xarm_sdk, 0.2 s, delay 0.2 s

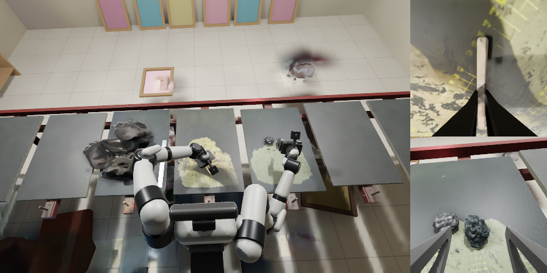R 481 -477 119, 86 -12 -50, -14 -99 -1, 65. L 400 1 15, -1 2 -100, -53 85 2, 8. Camera -131 -14 1196, 53 1 -85, -3 -100 -2
right.set_servo_cartesian([480.6, -477.1, 119.5, -179.4, -59.8, -8.5])
right.set_gripper_position(613)
left.set_servo_cartesian([399.8, 1.0, 14.6, 178.8, 0.2, -148.0])
left.set_gripper_position(78)

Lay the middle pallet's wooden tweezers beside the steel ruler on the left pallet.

right.set_gripper_position(621)
left.set_servo_cartesian([399.2, 1.6, 33.1, 178.9, 0.1, -147.9])
left.set_gripper_position(0)
